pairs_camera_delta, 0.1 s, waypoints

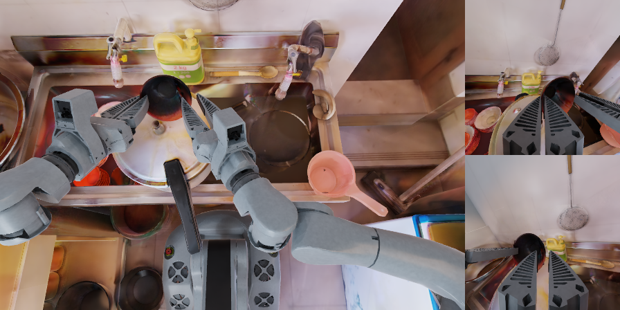R -92 -121 614, -47 -69 56, 88 -31 35, 29. L -209 -125 617, 28 -58 76, 96 15 -24, 5. Camera 1186, 0 -31 -95

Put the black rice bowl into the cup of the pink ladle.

R: position x=-9 y=-15 z=+18 rotation rx=+0.0 ry=+0.0 rz=-0.1 grip=-1 | L: position x=+0 y=+0 z=+0 grip=-5
